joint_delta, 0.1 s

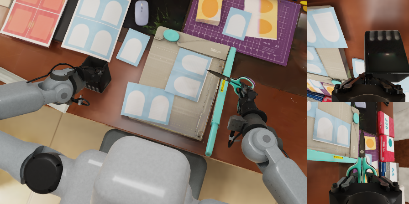R joints -8 0 -38 135 4 -35 -27, 464 -234 280, 70 21 -68, 69 5 72, 22. L joints 141 6 -72 -125 75 -8 25, 410 263 146, 56 -26 -79, 8 96 -26, 4. Camera 35 -58 1589, 21 7 -97, 31 -95 0

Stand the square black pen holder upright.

R509559503502392506438478 L529491529489628562473496
